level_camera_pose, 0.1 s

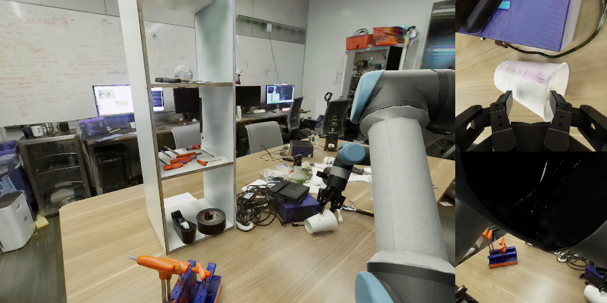R 410 527 819, -36 89 -29, 87 43 25, 50. Camera 613, 0 30 96, 100 1 0
R602632455464589471587543525050

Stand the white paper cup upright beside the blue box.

R602633454464589471586543525049
